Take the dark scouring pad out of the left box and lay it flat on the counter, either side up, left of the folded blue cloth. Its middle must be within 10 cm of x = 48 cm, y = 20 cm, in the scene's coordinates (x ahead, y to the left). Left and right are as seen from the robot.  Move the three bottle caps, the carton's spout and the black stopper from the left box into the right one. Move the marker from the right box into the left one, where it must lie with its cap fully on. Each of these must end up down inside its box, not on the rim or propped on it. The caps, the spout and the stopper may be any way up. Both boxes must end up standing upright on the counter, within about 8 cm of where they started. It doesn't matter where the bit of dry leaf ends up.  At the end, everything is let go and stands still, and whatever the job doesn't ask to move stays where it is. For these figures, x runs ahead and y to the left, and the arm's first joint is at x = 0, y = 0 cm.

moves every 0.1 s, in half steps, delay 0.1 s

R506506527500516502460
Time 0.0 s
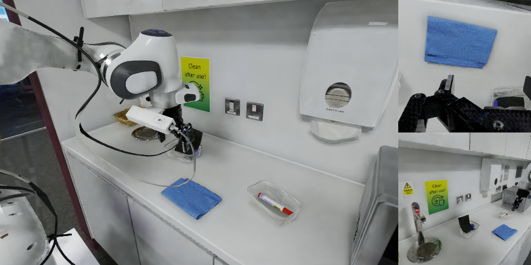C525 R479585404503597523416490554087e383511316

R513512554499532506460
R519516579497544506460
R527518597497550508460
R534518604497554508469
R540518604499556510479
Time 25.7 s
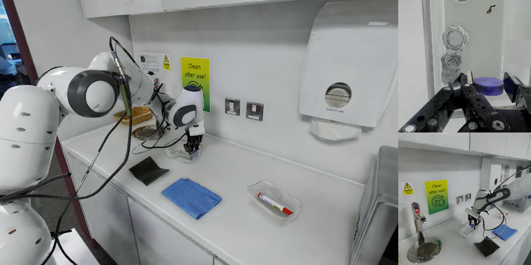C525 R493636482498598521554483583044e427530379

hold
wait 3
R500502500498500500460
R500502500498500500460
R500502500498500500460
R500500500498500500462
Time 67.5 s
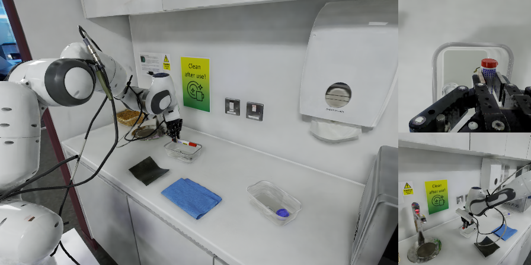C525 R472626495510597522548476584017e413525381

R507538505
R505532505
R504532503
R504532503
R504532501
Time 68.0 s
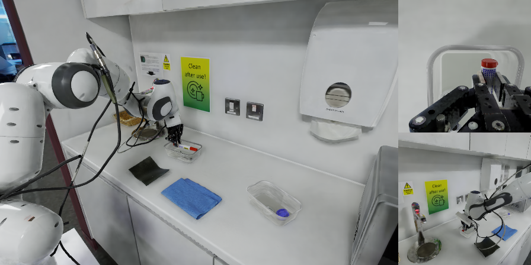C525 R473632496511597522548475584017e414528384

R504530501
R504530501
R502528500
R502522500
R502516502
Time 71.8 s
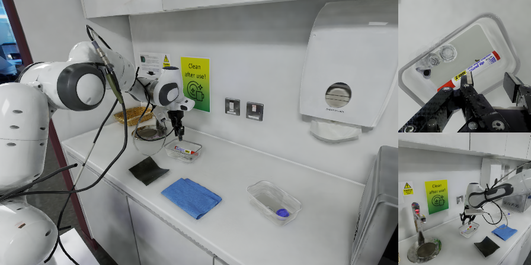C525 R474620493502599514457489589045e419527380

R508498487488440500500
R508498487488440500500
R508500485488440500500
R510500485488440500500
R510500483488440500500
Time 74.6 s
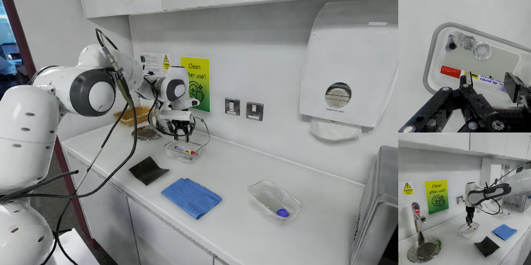C525 R478622485500600498404501526046e424530382

R495572489
R499566494
R501544496
R502534498
R504528499506500497500
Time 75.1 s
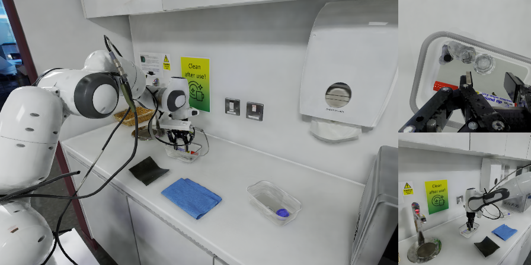C525 R477633483499600497404500526046e425532383

R504526501505500497500
R504526499
R504526501
R504526501505500497500
R504526501505500497500
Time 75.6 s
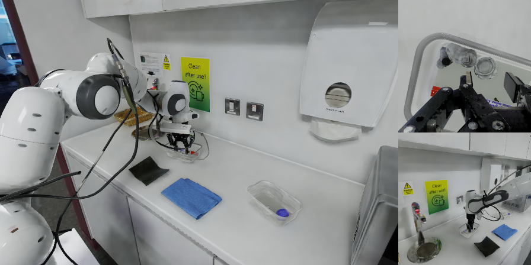C525 R477637483498600497404499527046e426533384

R504522501505500497500
R504516501505500497500
R504510501505500497500
R504506501505500497500
R504506501505500497500
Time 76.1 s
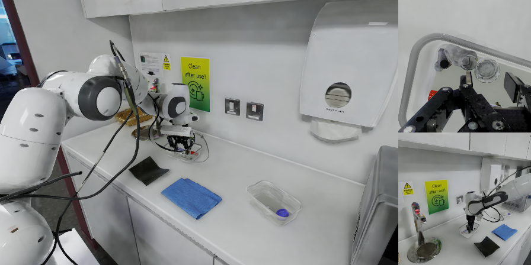C525 R477640483498600497404499527046e426534385

R502504498
R503502494
R501498494
R499496496
R497496495
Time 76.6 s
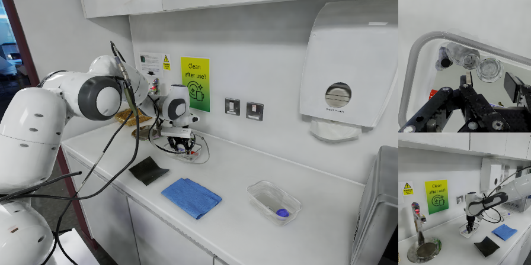C525 R478641484499600499404500527046e426534385

R497496495
R496496497
R498496500
hold
R500500502500500500460
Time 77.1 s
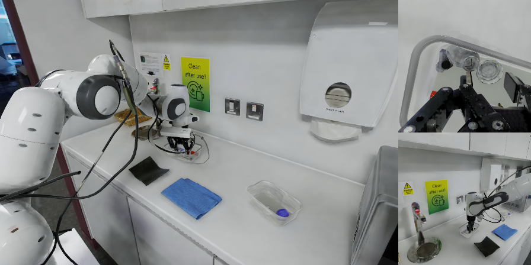C525 R477640483500600499404500526046e426533384

R500500500500500500460
R500502500500500500460
R500500500500500500467
R500502500500500500470
R500500500500500500470
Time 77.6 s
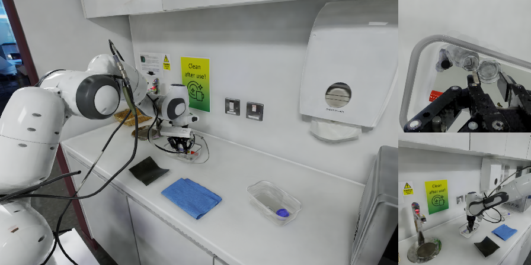C525 R477640483500600499404500526030e426533384

R500500500500500500470
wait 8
R500466500
R500432500
R502400498500504500490
R501382492498510502490
R513388478497520504490
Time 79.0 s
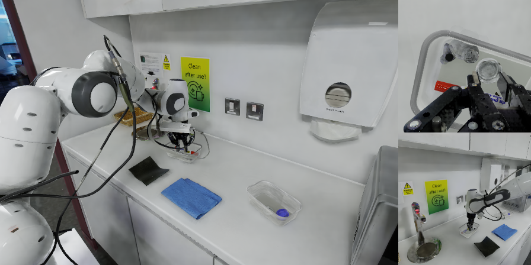C525 R478632483501600500404501527030e424530382

R523404465497530504490
R537434451497534506490
R547458440497536506490
R550478432497534506490
R550492428497534506490
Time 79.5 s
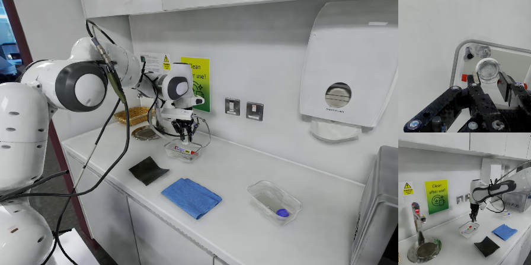C525 R486617477503600501409502540030e422525376

R547496426497532508490
R546496428499532506490
R546496428499530506490
R546494430499530506490
R548494432499530504490
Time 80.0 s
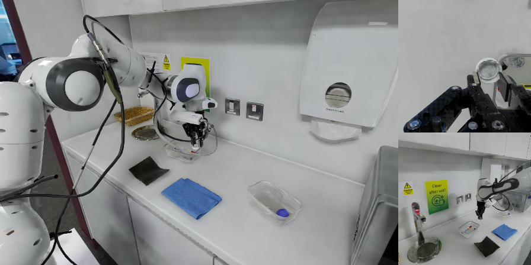C525 R498616463502600499417502555030e424523372

R547494434501530504490
R547496434501530504490
R547496436501530504490
R549496436501530504490
R551496438501530504490
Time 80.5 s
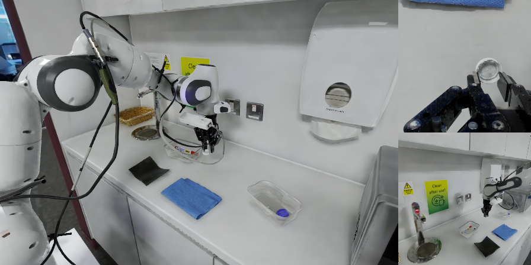C525 R509616449501600499426502568030e426522368

R551496438501530504490
R551496438501530504490
R551498438501530504490
R551498440501530504490
R553498441501530504490
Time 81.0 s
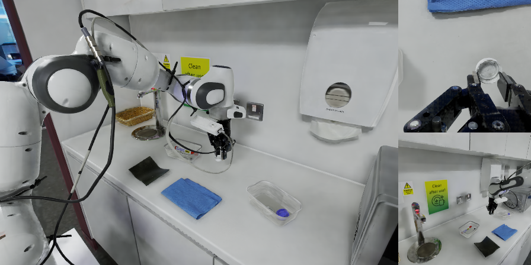C525 R520615438501600499437502578030e428522365

R553498441501530504490
R554498443501530504490
R556500443501530504490
R560500446501530504490
R564500448499530504490
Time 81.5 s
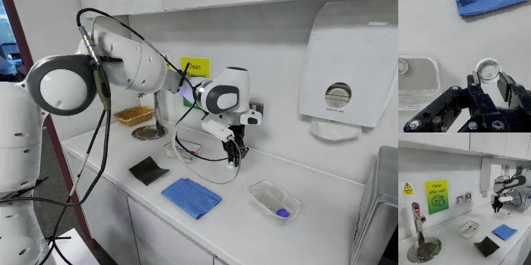C525 R532614422501600499452501588030e431522362

R565502450499530504490
R567504451499530504490
R567506451499530506490
R568508449499530506490
R565518450499534508490
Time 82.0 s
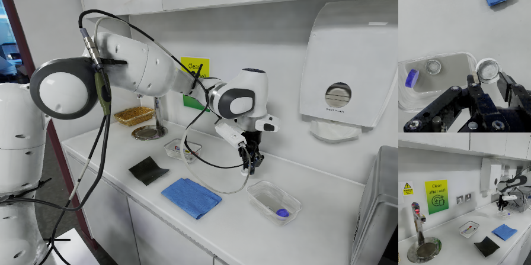C525 R542614411502600500465501594030e434523360

R565530452501536508490
R555552465501536508490
R546570476499536506490
R531582494499528506490
R523580507500518502490
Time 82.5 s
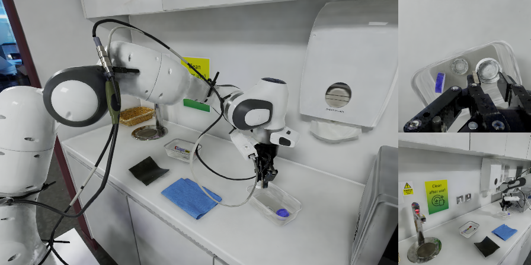C525 R552620399500600499485501599030e441527361

R518572515502512502490
R514550514502508502490
R510542514502508502490
R508536513502506500490
R508534513502506500490
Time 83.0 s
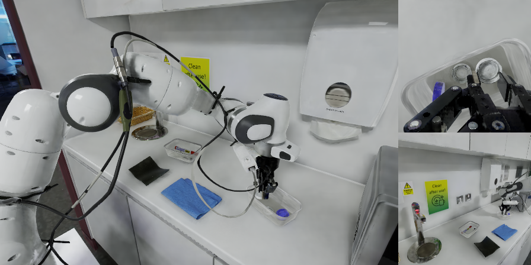C525 R553630398499600498489502599030e444531363

R506534513502506500490
R504534515502506500490
R504534515504506503490
R504532515504506503490
R504532515
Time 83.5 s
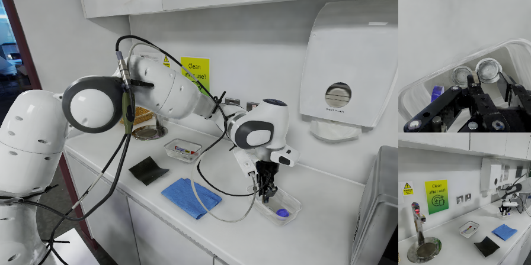C525 R554634398500600498490502599030e445532363

R506526515
R506520515
R506516515502504500514
R504512515502504500511
R504512515502504500511
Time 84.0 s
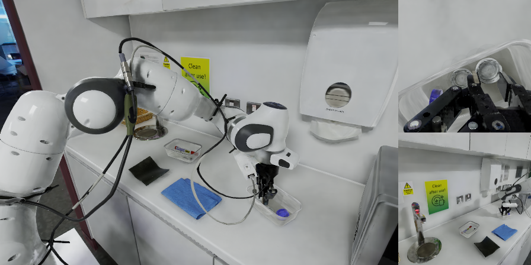C525 R554636398500600499490501600030e446533364

R504512513502504502510
R505508509
R507504505
R508500501
R506496501
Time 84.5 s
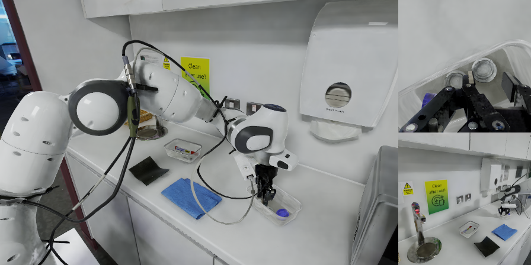C525 R554638400499600499492501600041e446534364

hold
hold
R494498499
R494500499
R494500497
